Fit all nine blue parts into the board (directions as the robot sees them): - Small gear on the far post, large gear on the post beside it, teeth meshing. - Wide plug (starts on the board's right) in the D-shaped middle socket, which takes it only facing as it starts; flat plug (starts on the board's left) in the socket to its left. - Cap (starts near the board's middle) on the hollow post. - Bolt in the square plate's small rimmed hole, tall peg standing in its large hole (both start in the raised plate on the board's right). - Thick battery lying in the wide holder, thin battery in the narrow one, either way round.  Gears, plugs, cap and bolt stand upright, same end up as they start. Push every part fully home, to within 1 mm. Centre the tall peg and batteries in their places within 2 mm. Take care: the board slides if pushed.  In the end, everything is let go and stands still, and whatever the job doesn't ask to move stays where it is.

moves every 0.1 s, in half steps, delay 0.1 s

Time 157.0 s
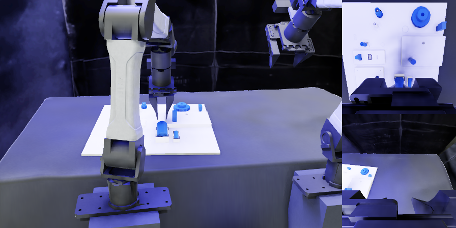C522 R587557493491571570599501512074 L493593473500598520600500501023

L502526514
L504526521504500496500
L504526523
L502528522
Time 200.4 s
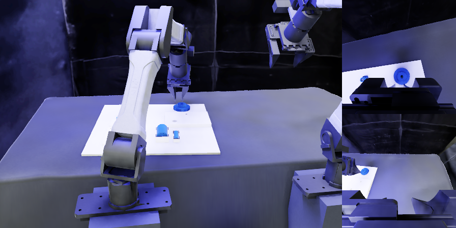C522 R587557493491571570599501512074 L508596523506586551599501486023

L518482502505498494500
L518482502505498494500
L516484502
L512484503
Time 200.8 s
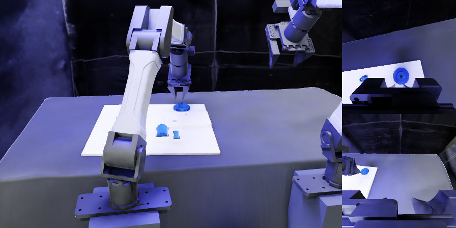C522 R587557493491571570599501512074 L508596523507586551599501486023

L508484505
L504484504
L502486504
L502488504
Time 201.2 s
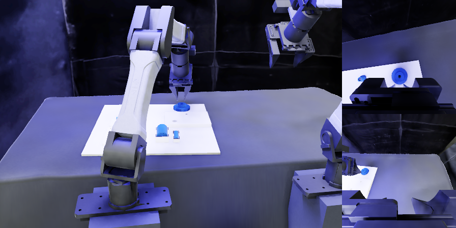C522 R587557493491571570599501512074 L510596523507586551599500487023

L502488504
L502488504
L502488504
L502488504
L502488504
L502488504
L500488504
L500490504
L500490504
L500496502
hold
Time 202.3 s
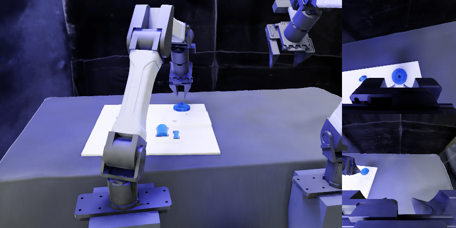C522 R587557493491571570599501512074 L510594524507585553599500487023

L498504500
L498506498
L498506498
L498506498
L498506498
L498504498
L498506498
L498506498
L499516506498500502524
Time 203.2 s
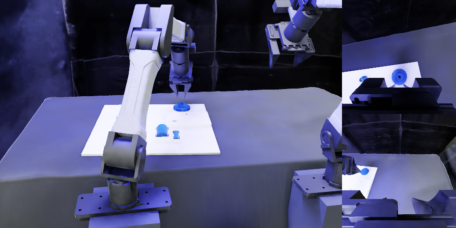C522 R587557493491571570599501512074 L510594524508584553599499487023

L498528514498500502524
L500528514498500502512
L500536518
L502548520
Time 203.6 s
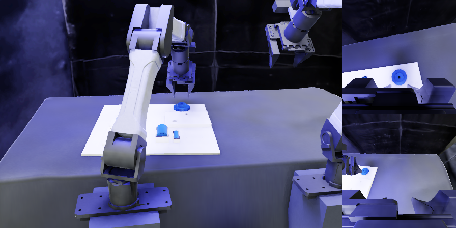C522 R587557493491571570599501512074 L510593524508584554599499487047

L500558522
L500558518494500501500
L500556516494500503500
L500552514
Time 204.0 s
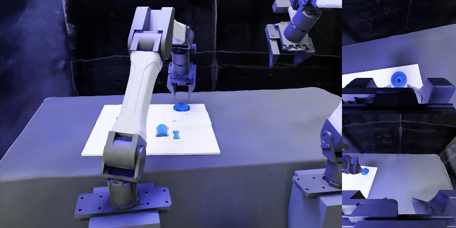C522 R587557493491571570599501512074 L511595526508583555599499487047

L500550518
L498552518
L498550516
L499546510
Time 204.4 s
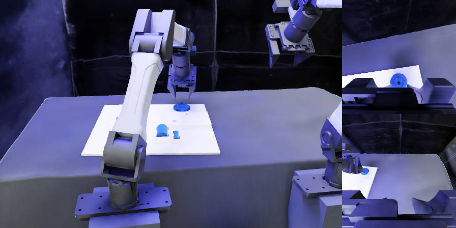C522 R587557493491571570599501512074 L511597528508583555599499487047

L497542508
L497540508
L497540506
L497540506
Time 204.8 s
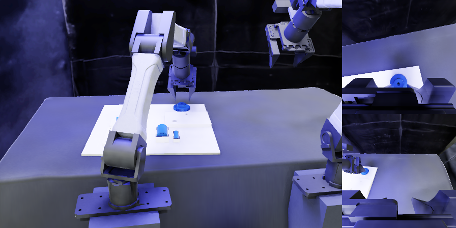C522 R587557493491571570599501512074 L511598528508583555599499487047

L496536504
L496524502
L496508502
L496498502
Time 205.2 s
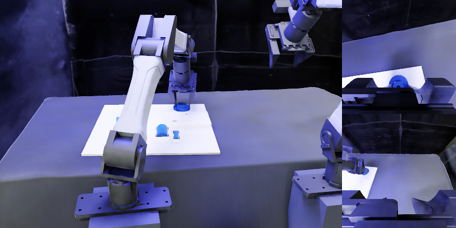C522 R587557493491571570599501512074 L511603529507585553599500486047

hold
hold
hold
hold
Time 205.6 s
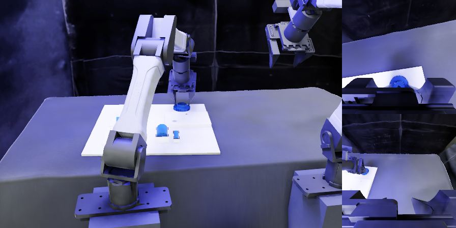C522 R587557493491571570599501512074 L511603529507585553599500486047

hold
hold
L500500498500500500460
L500500498500500500460
L500500498500500500468
